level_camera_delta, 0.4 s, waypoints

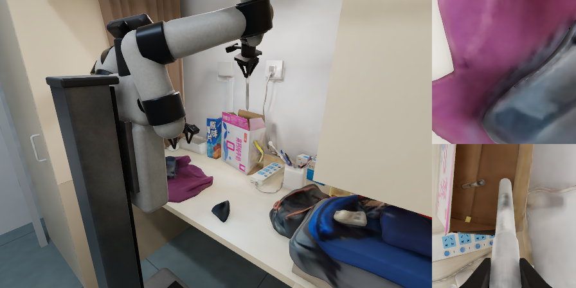R 135 51 1011, 7 88 48, 71 -38 59, 16. L -167 376 1030, 1 100 2, -65 3 -76, 89. Camera 526, 0 34 94, 100 0 0

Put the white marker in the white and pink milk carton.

R489639571476511519494
